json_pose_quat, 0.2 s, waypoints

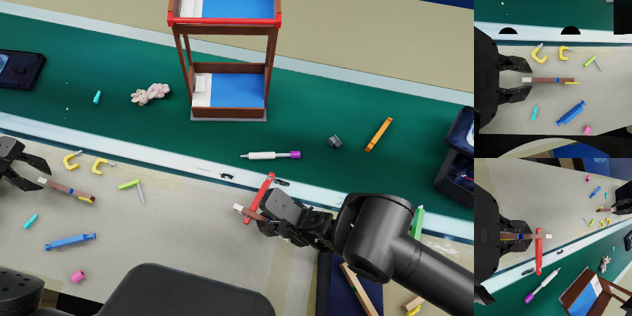R 312 -68 70, 13 48 -87, 96 -26 0, 14. L 280 563 34, -3 -26 -97, -100 9 0, 38. Camera 126 -43 881, 38 10 -92, 25 -97 0
{"right": {"position": [0.312, -0.068, 0.070], "rotation": [0.155, -0.769, -0.587, -0.202], "gripper": 0.014}, "left": {"position": [0.280, 0.563, 0.034], "rotation": [0.097, 0.669, -0.732, 0.087], "gripper": 0.038}}

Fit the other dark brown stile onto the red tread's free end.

{"right": {"position": [0.313, -0.068, 0.070], "rotation": [0.155, -0.769, -0.586, -0.202], "gripper": 0.000}, "left": {"position": [0.279, 0.563, 0.022], "rotation": [0.097, 0.670, -0.731, 0.086], "gripper": 0.034}}
